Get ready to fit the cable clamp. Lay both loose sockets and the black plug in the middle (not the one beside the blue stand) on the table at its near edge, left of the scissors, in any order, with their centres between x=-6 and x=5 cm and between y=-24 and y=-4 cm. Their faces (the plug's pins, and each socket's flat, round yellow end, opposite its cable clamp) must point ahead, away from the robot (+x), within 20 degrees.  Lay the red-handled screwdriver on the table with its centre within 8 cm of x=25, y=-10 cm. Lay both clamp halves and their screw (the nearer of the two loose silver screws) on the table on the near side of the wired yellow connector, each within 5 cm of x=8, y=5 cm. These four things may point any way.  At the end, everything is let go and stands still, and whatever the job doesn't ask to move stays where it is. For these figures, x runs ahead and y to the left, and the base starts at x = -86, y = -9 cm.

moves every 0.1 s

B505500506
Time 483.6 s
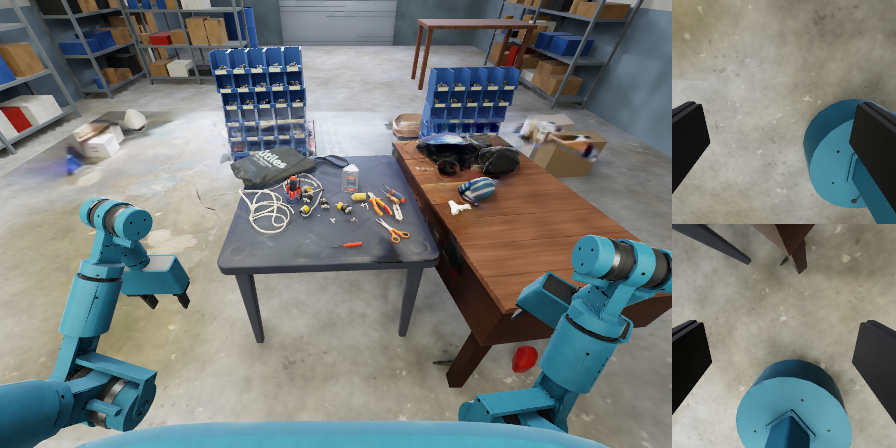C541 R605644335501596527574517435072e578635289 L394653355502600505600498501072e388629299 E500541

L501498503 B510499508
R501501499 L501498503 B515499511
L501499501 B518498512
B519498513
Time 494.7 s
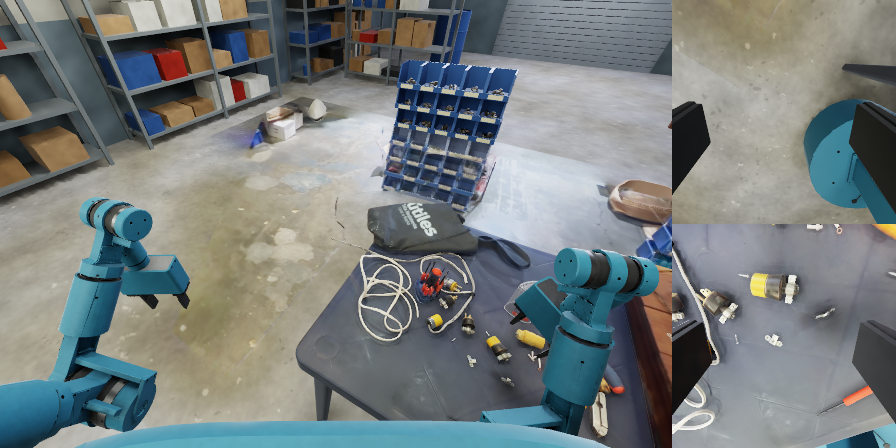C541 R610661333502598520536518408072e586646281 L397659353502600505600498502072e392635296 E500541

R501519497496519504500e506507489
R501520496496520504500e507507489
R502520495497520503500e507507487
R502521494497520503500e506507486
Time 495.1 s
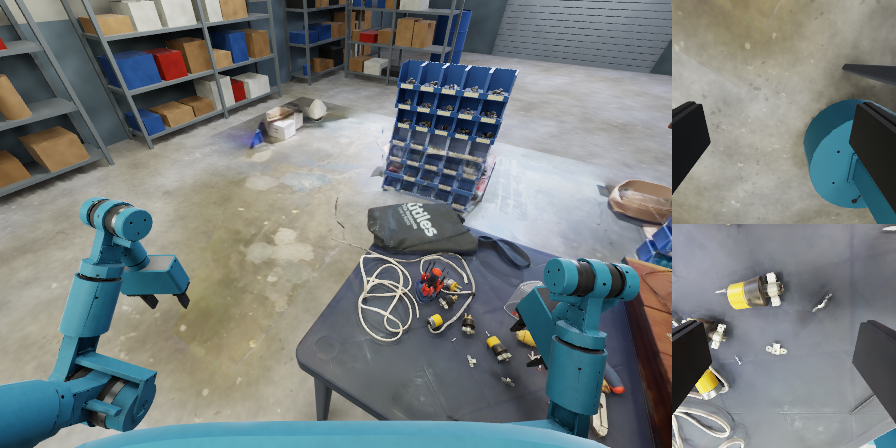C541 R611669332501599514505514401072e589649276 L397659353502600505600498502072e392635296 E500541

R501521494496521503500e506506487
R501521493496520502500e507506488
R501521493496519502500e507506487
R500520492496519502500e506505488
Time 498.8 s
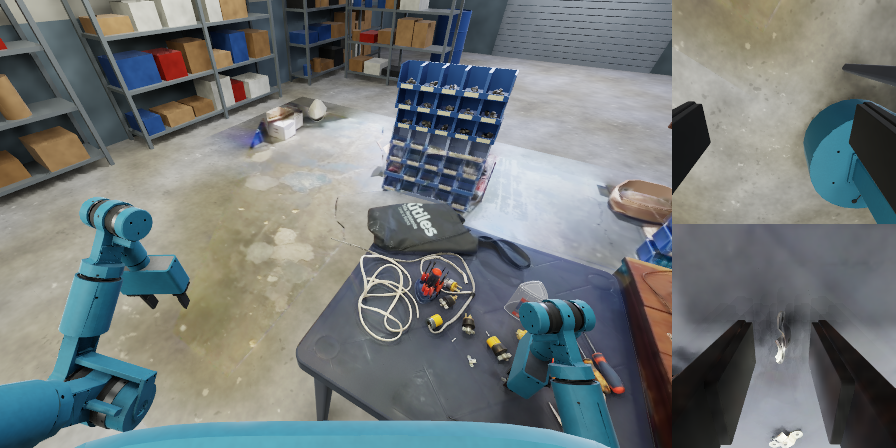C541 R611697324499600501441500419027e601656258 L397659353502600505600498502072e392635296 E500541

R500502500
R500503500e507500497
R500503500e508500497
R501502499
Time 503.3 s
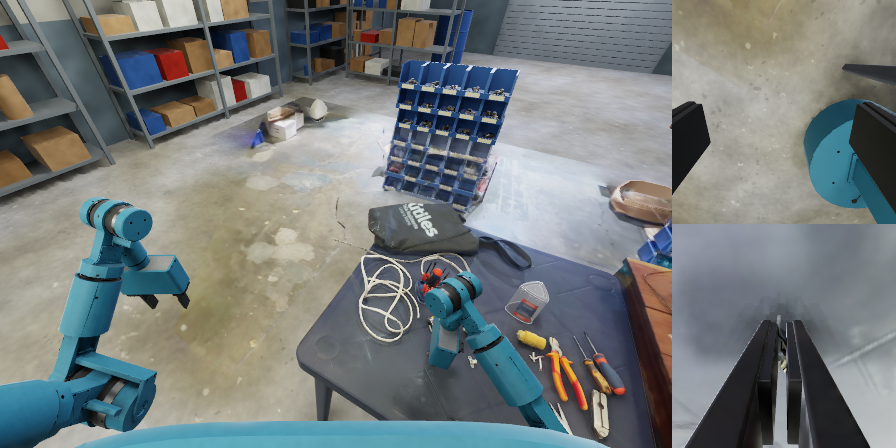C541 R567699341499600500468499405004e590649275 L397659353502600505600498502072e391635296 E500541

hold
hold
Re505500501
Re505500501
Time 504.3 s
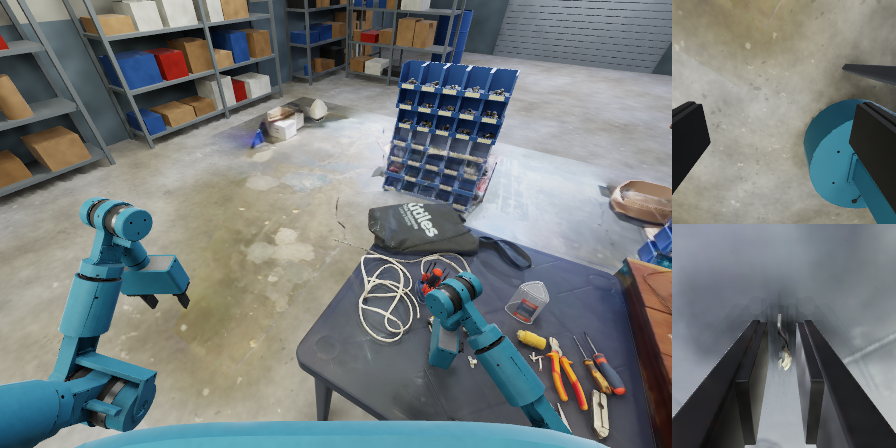C541 R567699341499600500468500405021e592649275 L397659353502600505600498502072e391635296 E500541

R500500500500500500530
R500500500500500500515
hold
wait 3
R500492500
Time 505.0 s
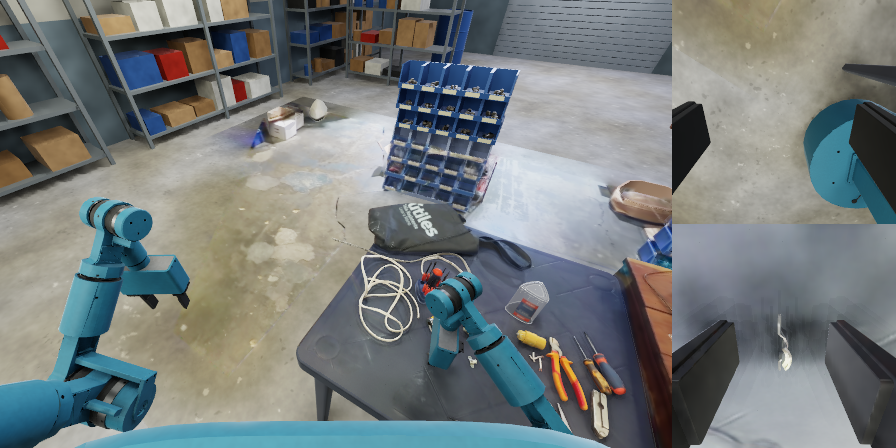C541 R567698341499600500468500405044e593649276 L397659353502600505600498502072e391635296 E500541

R500484500
R516472498501492500500
R533463495501484500500
R524477498500490500500e525496509
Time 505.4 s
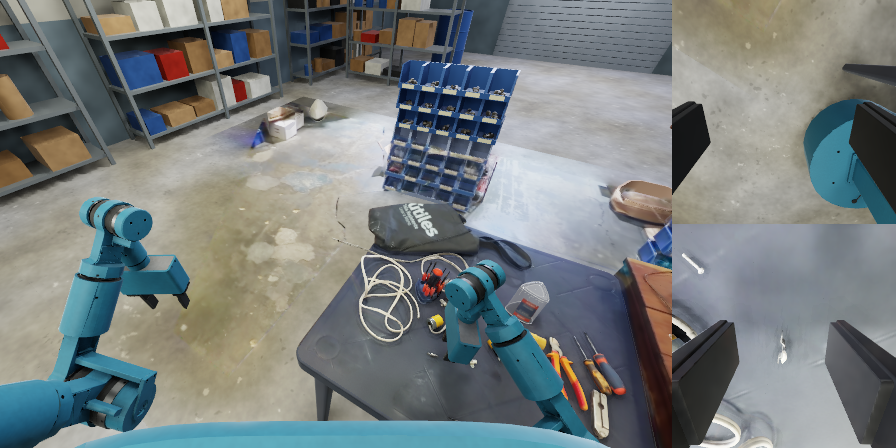C541 R574687340499600500481500402044e597648278 L397659353502600505600498502072e392635296 E500541

R507494501e512498505
hold
hold
hold
R516510498500495500500e518503494
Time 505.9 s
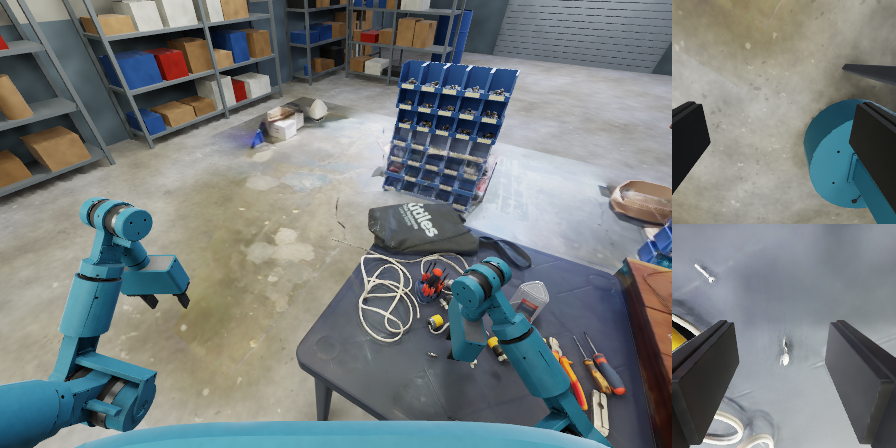C541 R576687340499600500484500401044e602647279 L397659353502600505600498502072e392635296 E500541

R548527493501486500500e550505481
R558529489500486499500e557504477
R534514492499494498500e530501488
R508503498
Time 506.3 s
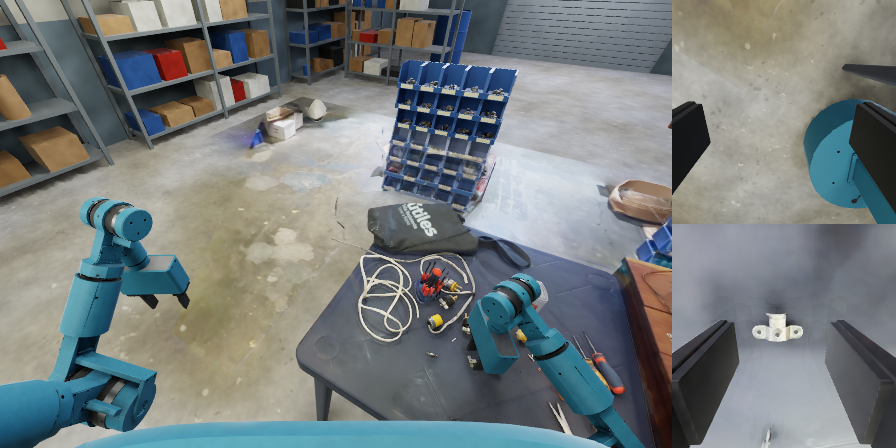C541 R592695337500600500498500400044e617649273 L397659353502600505600498502072e392635296 E500541

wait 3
R499501500
R500502500
R500502500
R500502500
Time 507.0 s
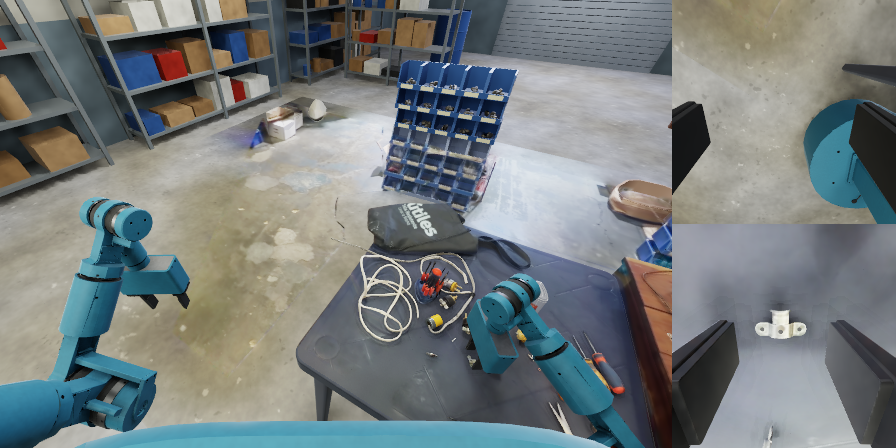C541 R592695338500600501498501400044e617649273 L397659353502600505600498502072e392635296 E500541

R500502500
R499503500
R499503501
R500502500
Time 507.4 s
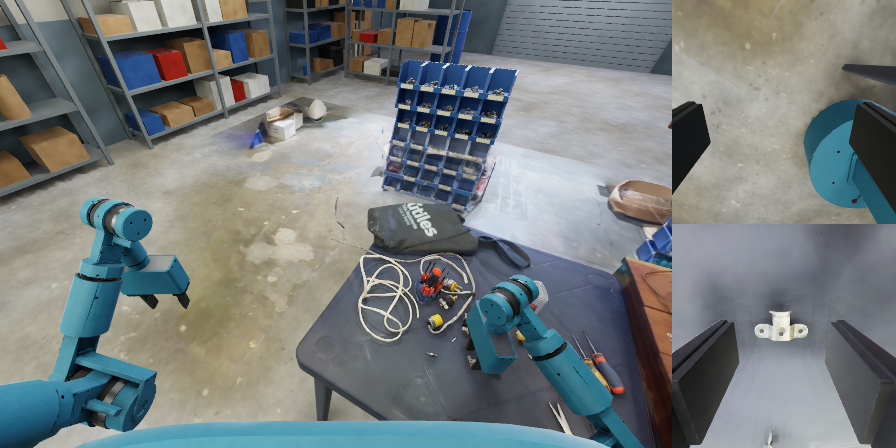C541 R592696338500600501498501400044e617649273 L397659353502600505600498502072e392635296 E500541

R500502500
R500502500
R500503500
R500503500
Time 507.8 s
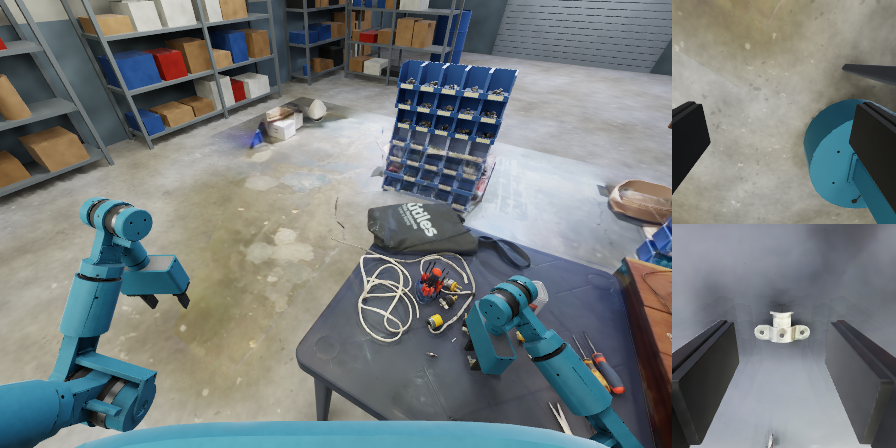C541 R591697338500600501498501400044e617649273 L397659353502600505600498502072e392635296 E500541

R500503500
R500503500
R500502499
R500502500
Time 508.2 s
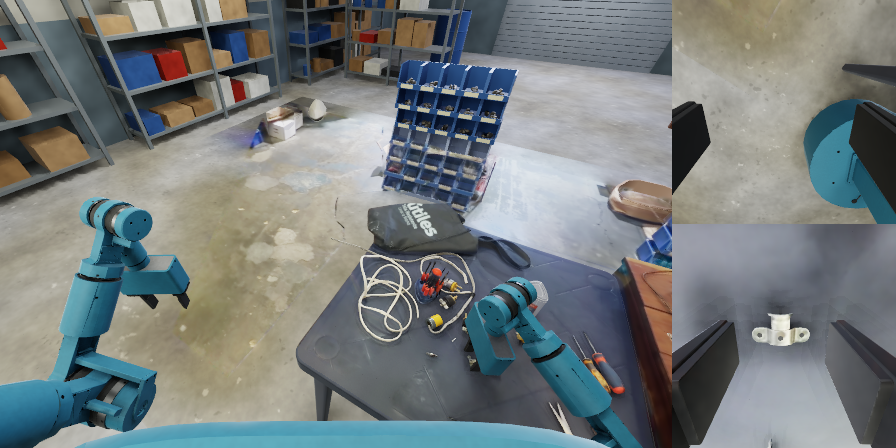C541 R591698338500600501498501400044e617649272 L397659353502600505600498502072e392635296 E500541

R500503500
R500503500
R500502500
R500502500
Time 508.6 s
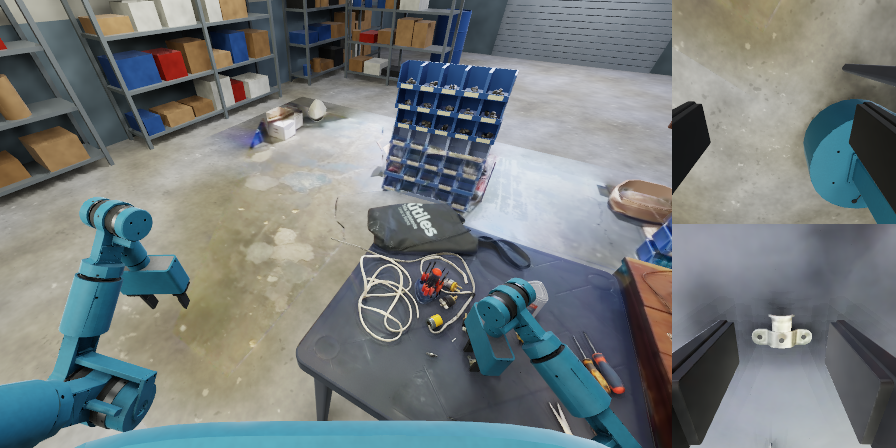C541 R591699338499600501498501400044e617649272 L397659353502600505600498502072e392635296 E500541

hold
R500502500
hold
R500502500
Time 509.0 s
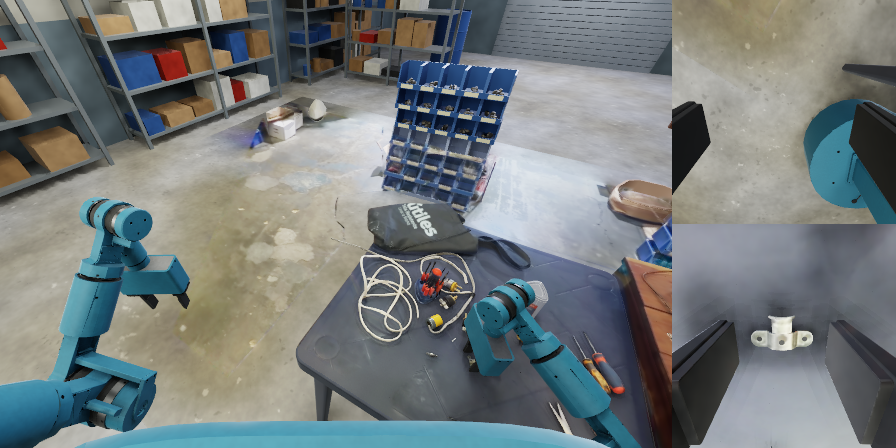C541 R591699338499600501498501400044e617649272 L397659353502600505600498502072e392635296 E500541

R500502499
R500502499
R500502500
hold
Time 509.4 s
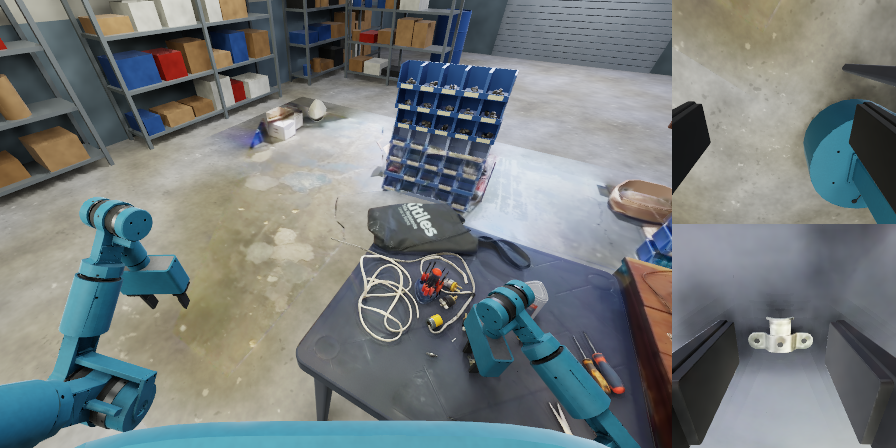C541 R591700338499600501498501400044e617649271 L397659353502600505600498502072e392635296 E500541

R500502500
R500502500
R499502500
R500500500
R500500500
R500500500
R500499499
R500499500
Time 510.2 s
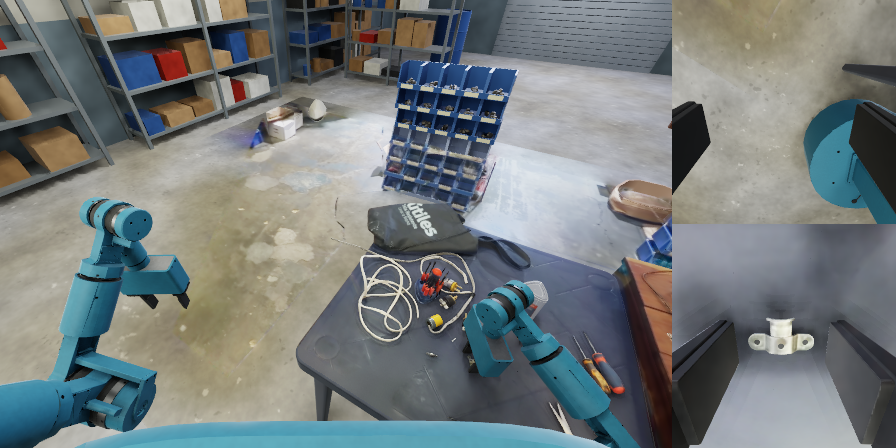C541 R591701338499600501498501400044e617649271 L397659353502600505600498502072e392635296 E500541

R500499500500500500460
R500500500500500500460
R499501500500500500468
R499500500500500500471
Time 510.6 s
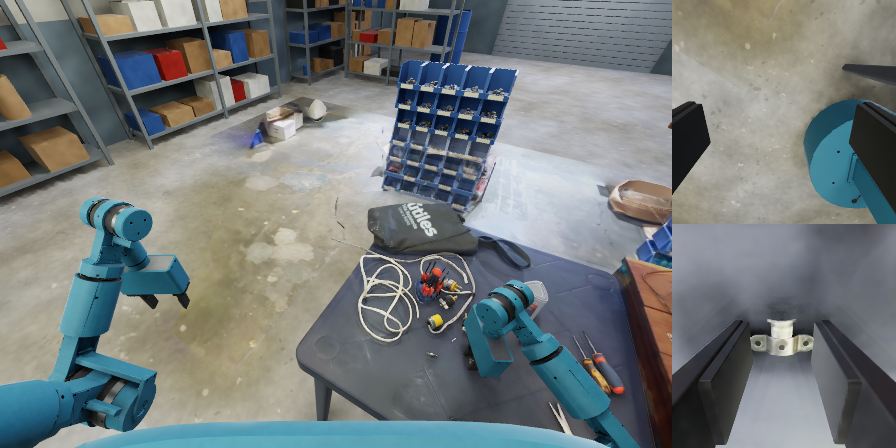C541 R591701338500600500498500400030e616649272 L397659353502600505600498502072e392635296 E500541

R500500500500500500471
R500500500500500500471
R500492500
R500484500
R483472506501502500490
R467463510501503500490
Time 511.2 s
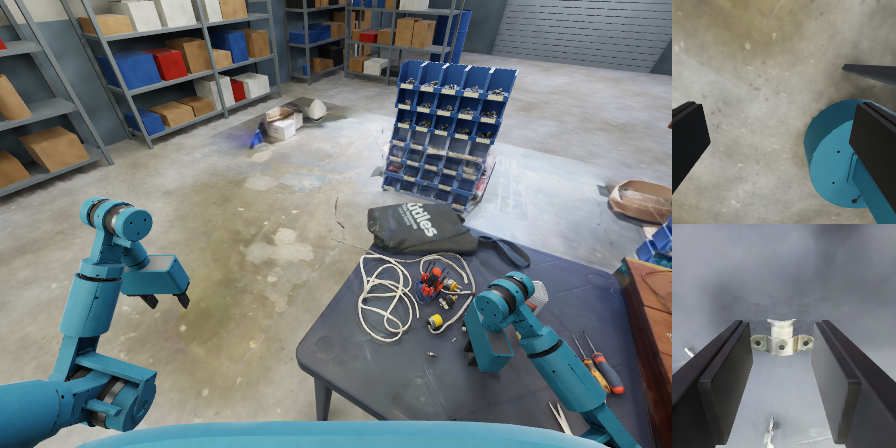C541 R587692338500600500496500400030e614648275 L397659353502600505600498502072e391635296 E500541

R475476508
R492493503
hold
hold
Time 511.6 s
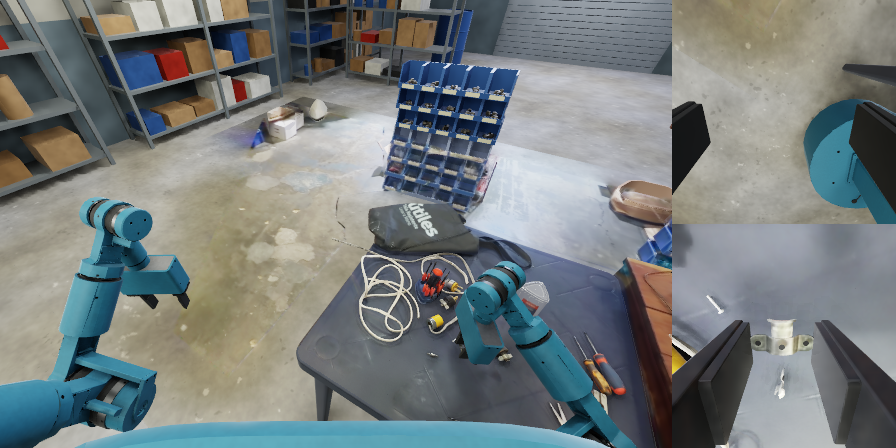C541 R583688340500600501496501400030e608647279 L397659353502600505600498502072e392635296 E500541

hold
R482505506499501501490e490498506
R442514516e467493517
R415517521500501500490e451488524
R430511515e458488519
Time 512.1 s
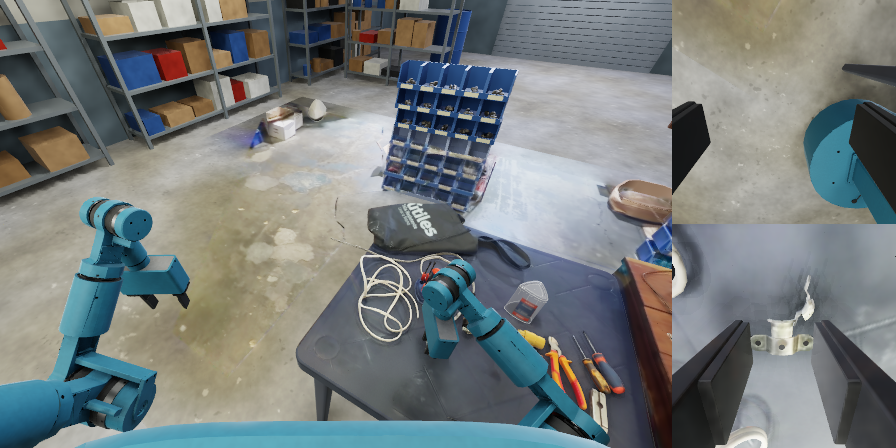C541 R559693345499600500494500400030e597644284 L397659353502600505600498502072e391635296 E500541

R469503506e481494508
R494500501
hold
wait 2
R500503500
